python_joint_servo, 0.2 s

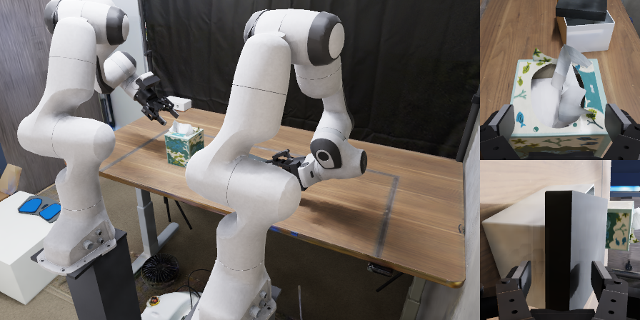R joints -5 22 -8 -138 79 108 67, 457 -145 93, 13 91 -40, 7 39 92, 50. L joints 12 26 17 -110 -53 93 99, 533 320 172, -1 -82 -57, -100 1 1, 74. Camera -606 -544 764, 79 38 -48, 44 -90 0
right.servo_j([-0.084, 0.380, -0.136, -2.404, 1.380, 1.883, 1.178])
right.gripper.move(0.050)
left.servo_j([0.210, 0.460, 0.293, -1.912, -0.924, 1.628, 1.721])
left.gripper.move(0.074)

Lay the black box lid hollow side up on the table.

right.servo_j([-0.072, 0.382, -0.125, -2.404, 1.409, 1.908, 1.164])
right.gripper.move(0.046)
left.servo_j([0.209, 0.460, 0.294, -1.912, -0.922, 1.633, 1.719])
